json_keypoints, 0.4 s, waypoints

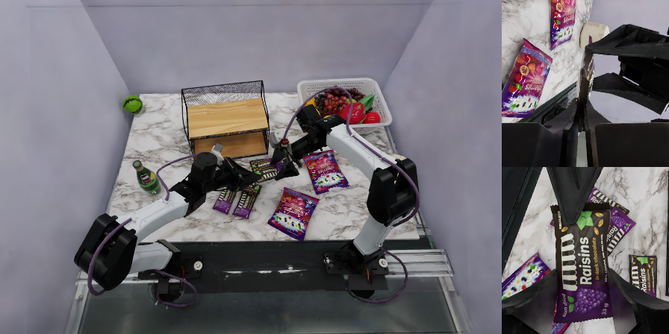R 267 -41 171, -25 83 -50, 96 28 0, 51. L 243 22 175, 50 -79 -35, 20 -28 94, 5. Camera -180 47 954, 51 -1 -86, -2 -100 0
{"right": {"points": [296.5, -140.5, 232.0, 233.0, -51.2, 171.5, 300.9, -31.1, 171.3]}, "left": {"points": [182.7, 116.8, 217.2, 245.3, 18.1, 187.1, 240.1, 25.4, 163.3]}}

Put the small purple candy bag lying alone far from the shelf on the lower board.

{"right": {"points": [296.1, -139.5, 232.1, 232.6, -50.4, 171.7, 299.3, -30.2, 171.7]}, "left": {"points": [183.1, 116.0, 218.8, 245.8, 17.8, 188.2, 242.0, 23.4, 169.3]}}
